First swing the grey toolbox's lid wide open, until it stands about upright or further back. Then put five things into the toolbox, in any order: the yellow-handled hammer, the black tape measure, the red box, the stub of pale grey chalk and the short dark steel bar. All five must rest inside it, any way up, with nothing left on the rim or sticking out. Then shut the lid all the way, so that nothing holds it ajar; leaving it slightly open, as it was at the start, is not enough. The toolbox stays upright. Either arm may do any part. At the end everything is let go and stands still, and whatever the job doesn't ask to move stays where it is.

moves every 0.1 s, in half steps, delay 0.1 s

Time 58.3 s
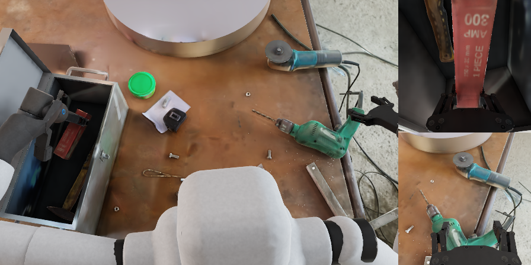C568 R610725361463559572588498547073e618728250 L400764359505597523410495543032e383673271

L454598410474500504490e497518488
L481542459488498502490e498506495
L497512488
L500502496
hold
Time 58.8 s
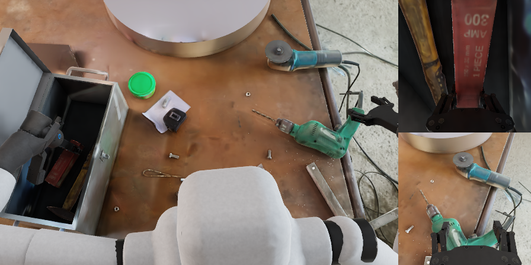C568 R610725361463559572588498547073e618728250 L394776348503599513410498543032e383676269

L502502496
L502504496
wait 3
L500512500
L500522500
L498522499
L496516498
L497508501500500500517
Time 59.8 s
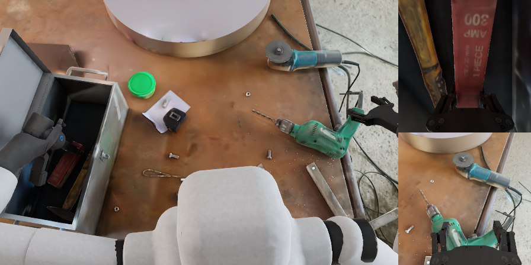C568 R610725361463559572588498547073e618728250 L395780347504599512410498543033e383677270

L497504501500500500517
L499500502500500500514e500508496
hold
hold
hold
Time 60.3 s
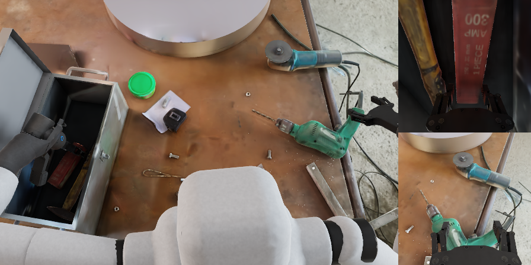C568 R610725361463559572588498547073e618728250 L395780347504599512410498544047e383677270

hold
L497478501
L498456499
L510434522505500498500
L522422540508500497500
